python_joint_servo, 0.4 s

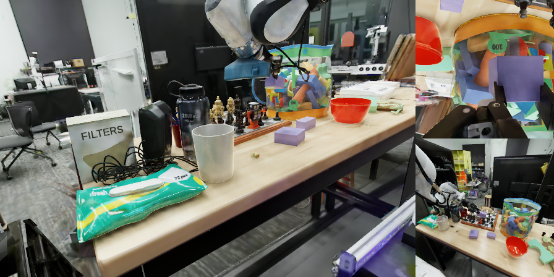R joints 0 -9 24 -133 -54 106 119, 489 9 210, 23 -78 -58, 95 31 -5, 32. Camera -64 609 271, 81 -49 -32, -54 -84 -8
arm.servo_j([0.005, -0.155, 0.411, -2.322, -0.942, 1.854, 2.079])
arm.gripper.move(0.032)

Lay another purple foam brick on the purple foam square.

arm.servo_j([0.047, -0.154, 0.496, -2.459, -0.994, 1.801, 2.304])
arm.gripper.move(0.000)
